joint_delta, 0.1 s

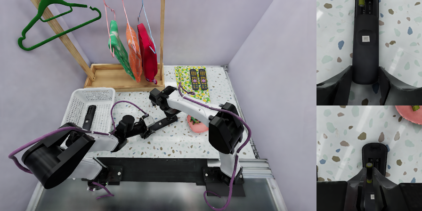R joints 45 125 100 -73 30 110, 315 -57 60, 25 -42 -87, -89 -46 -3, 9. L joints -33 94 17 47 26 13, 242 65 21, 41 -79 -45, -88 -47 4, 47. Camera 29 26 703, 47 0 -88, 1 -100 0

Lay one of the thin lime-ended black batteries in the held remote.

R502498490511493501491 L500500500500500500454
